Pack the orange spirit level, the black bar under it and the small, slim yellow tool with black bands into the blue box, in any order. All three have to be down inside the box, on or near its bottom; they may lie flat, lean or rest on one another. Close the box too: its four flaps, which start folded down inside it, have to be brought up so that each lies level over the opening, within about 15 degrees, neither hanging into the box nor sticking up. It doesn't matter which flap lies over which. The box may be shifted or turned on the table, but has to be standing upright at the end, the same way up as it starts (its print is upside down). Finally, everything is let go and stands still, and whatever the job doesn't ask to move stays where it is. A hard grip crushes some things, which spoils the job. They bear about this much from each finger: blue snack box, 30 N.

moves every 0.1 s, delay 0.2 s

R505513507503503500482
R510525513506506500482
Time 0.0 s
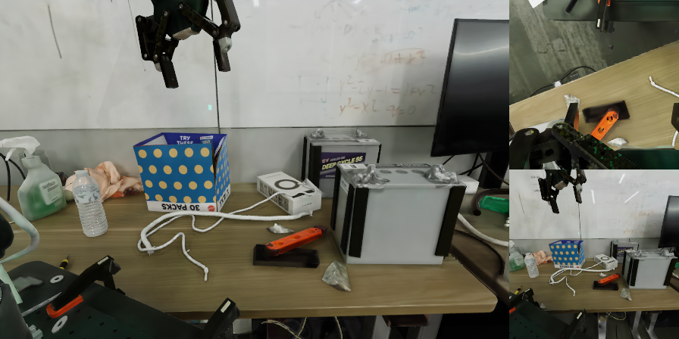C520 R479504350519597484410524537089e424413251

R513534517507508500485
R516541518508510501500
R518542520508511501500
R518541519508511501500
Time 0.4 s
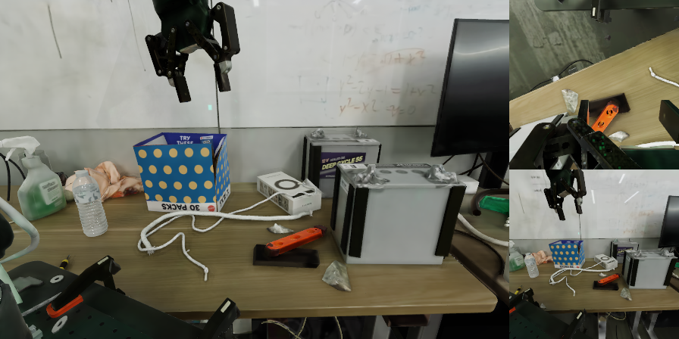C520 R481512354519598489412522543071e425412255

R518541520508511500500
R519541521508511500500
R519540520508510499500
R520541520508510499500
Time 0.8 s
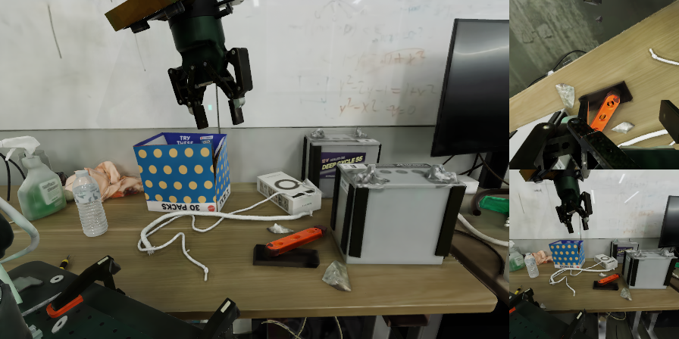C520 R486524360518598496417517553071e429409264

R520542520508510498500
R519540520507509498500
R519541521507509497500
R519542522508509497500
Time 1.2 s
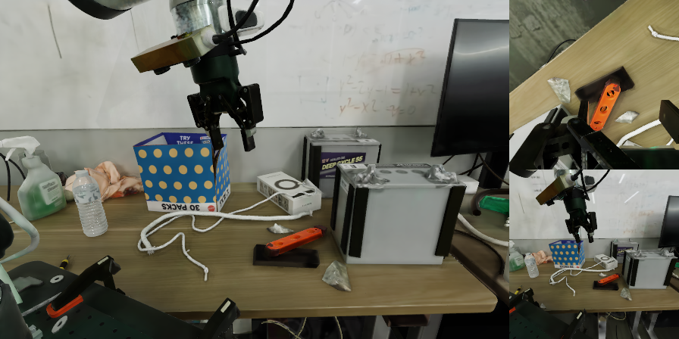C520 R491536366519598504422513562071e435406276

R518542521508509498500
R518543522508509498500
R518544523508509498500
R518542525508509499500
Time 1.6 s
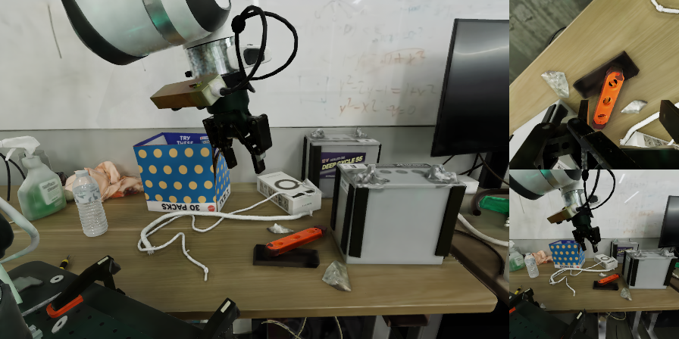C520 R496547371523597510428510569071e445407289

R518543527508509499500
R519544529509509499500
R520546530508509499500
R521549530508509499500
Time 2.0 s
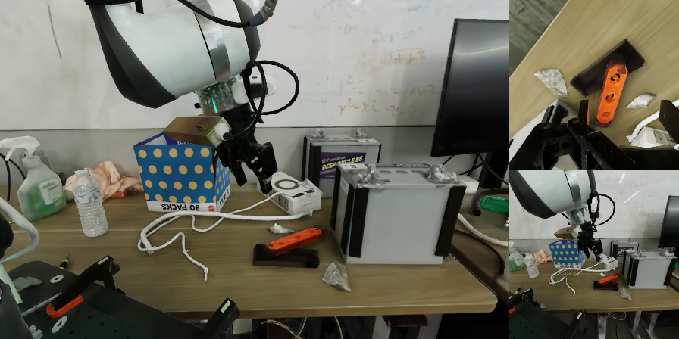C520 R500558375528595515434507574071e458410301

R520549529507508499500
R517551529506506499500
R516551527506505499500
R516548524505504498500
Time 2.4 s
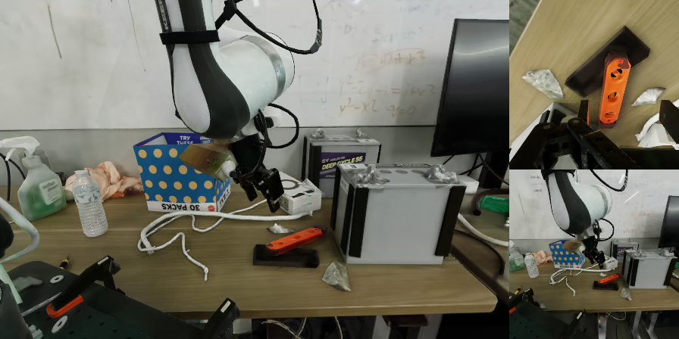C520 R504571381530593519440503580071e471418312

R514536519503503498500
R512530517502502498500
R510525515502501498500
R509522513502501498500
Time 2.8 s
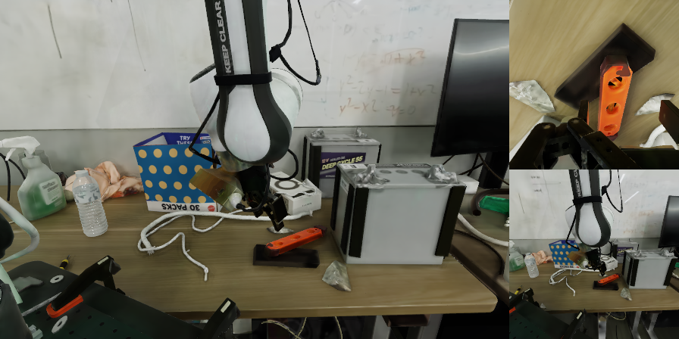C520 R507583384531593520442501582071e480427320

R509519511502501498500
R509517509
R509514508
R509512507
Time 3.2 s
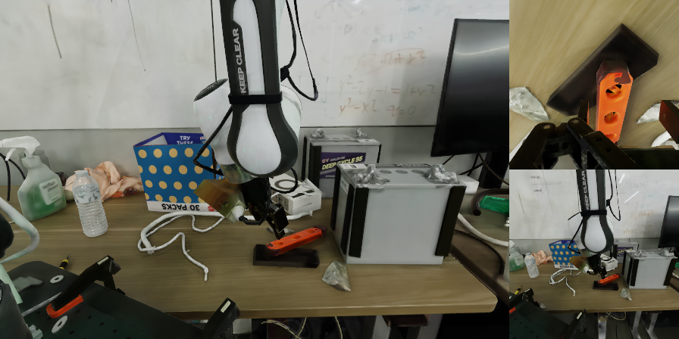C520 R508589386531593521442501582071e483432324

R508511506
R508510506
R507509506
R507507505
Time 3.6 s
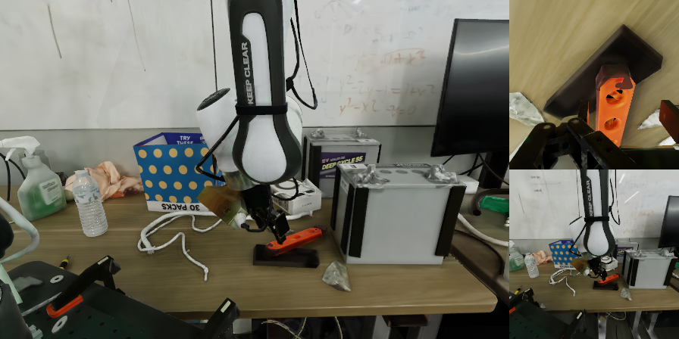C520 R509592387531593521443501582071e485435325

R507504505
R506502504
R506500504
R506499504
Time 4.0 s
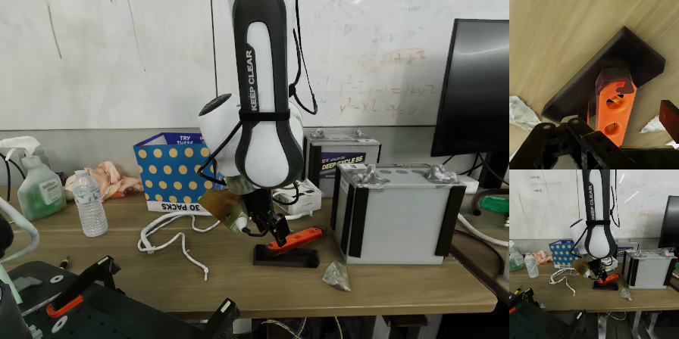C520 R509594387531593521443501582071e486436326

R506499504
R505500503
R503501502
hold
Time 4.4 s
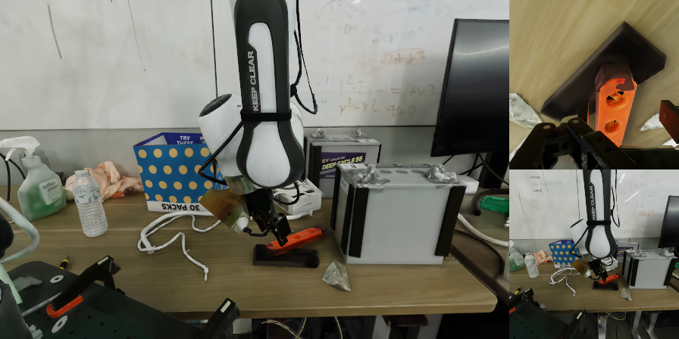C520 R510594388533592522443501582071e487436326

hold
hold
hold
hold
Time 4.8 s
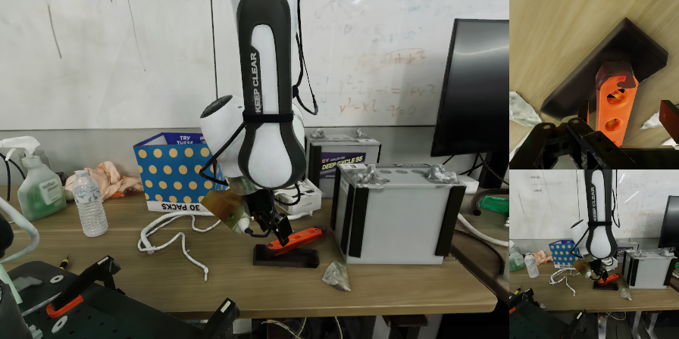C520 R511594388533592522443501582071e487437326

hold
R501510500
R502522500
R502525500
R500524500
R499517499
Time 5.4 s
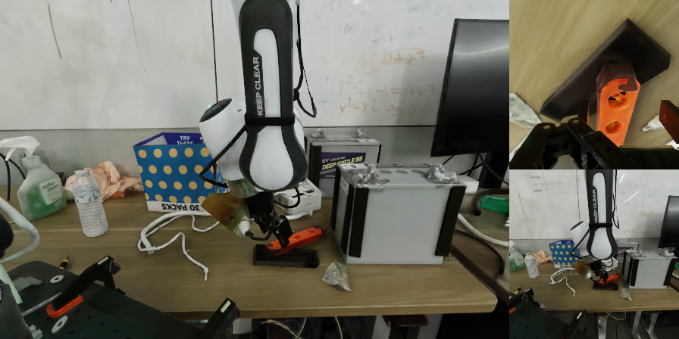C520 R511597388534592522443501582071e489439327

R498509499
R499504499501500500460
R499500499501500500460
R500500499500500500460
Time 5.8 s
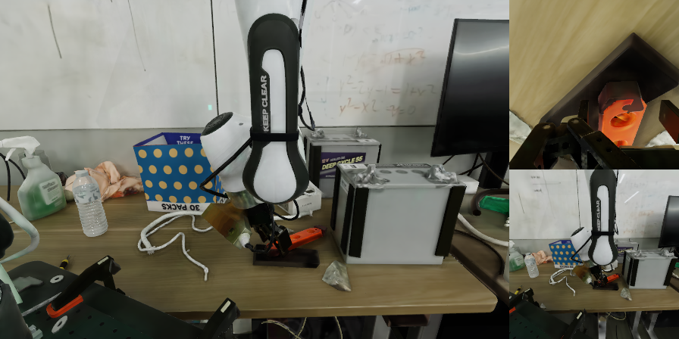C520 R511602388533592522443501582067e491442328

R500500498500500500460
R500500498500500500460
R500500498500500500460
R500500498499500500460
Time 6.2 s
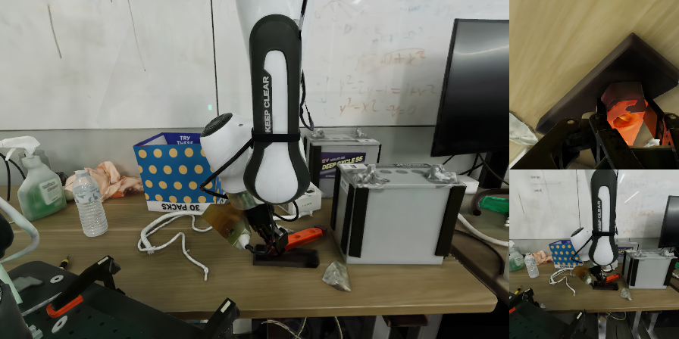C520 R511602388533592523443500582041e491442328

R500500498499500500460
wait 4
R496476498499501501490
R492452497
R481432505498503502490
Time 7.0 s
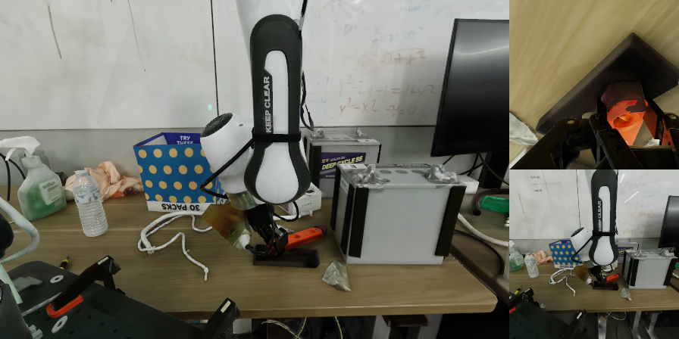C520 R511602388533592522443501582041e490441327

R472417514498505503490
R476431513499503501490
R470438517499504501490
R467447518499505503490
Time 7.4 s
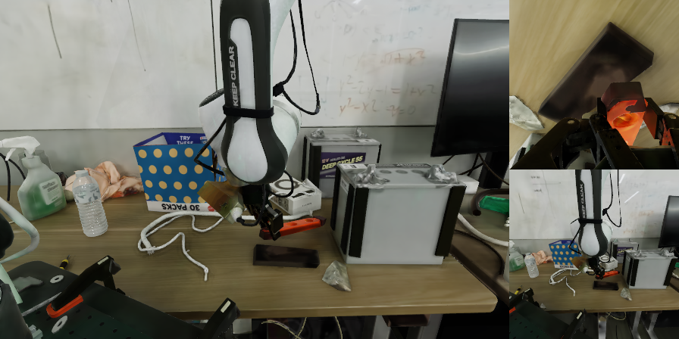C520 R505585392531594517449501586041e482431324

R465449522498507504490
R464448526497507504490
R463447527497507503490
R463446527497507503490
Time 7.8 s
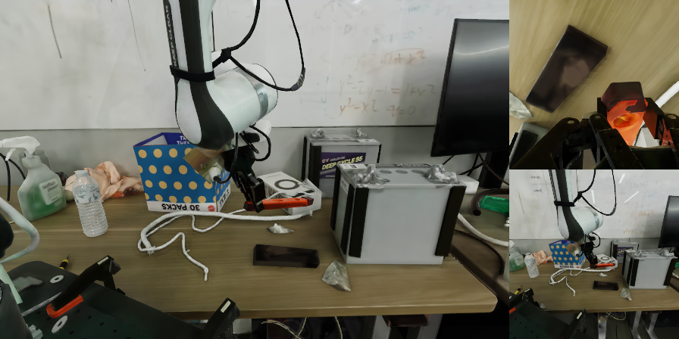C520 R496574399526596514455499589041e473424321

R465446527497508503490
R468446528497508503490
R469446531498508503490
R470447534498508504490
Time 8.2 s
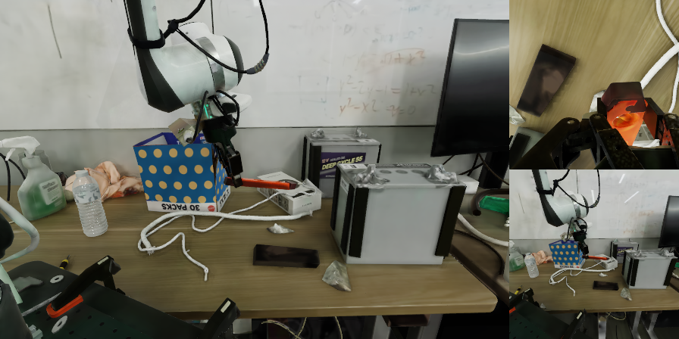C520 R484561408521597508463500593041e466419318

R469449535498508504490
R468451536498509504490
R467454537499509504490
R465456538499509505490
